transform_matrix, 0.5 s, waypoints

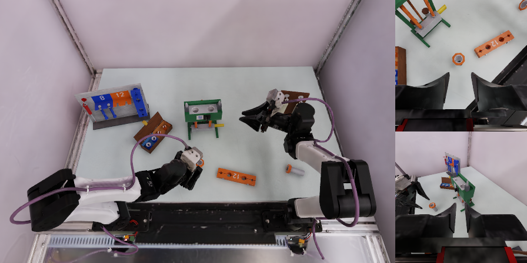R 324 -137 221, 41 91 0, 91 -41 0, 22. L 175 51 77, 63 -56 -54, -68 -73 -3, 56. Camera -179 16 960, 51 2 -86, 1 -100 -1
right matrix: -0.001 0.913 0.407 0.324 0.002 -0.407 0.913 -0.137 1.000 0.001 -0.002 0.221; gripper: 0.022
left matrix: 0.381 -0.680 0.626 0.175 -0.384 -0.732 -0.562 0.051 0.841 -0.026 -0.541 0.077; gripper: 0.056

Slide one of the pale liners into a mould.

left matrix: 0.378 -0.650 0.659 0.186 -0.326 -0.760 -0.562 0.043 0.866 -0.003 -0.499 0.092
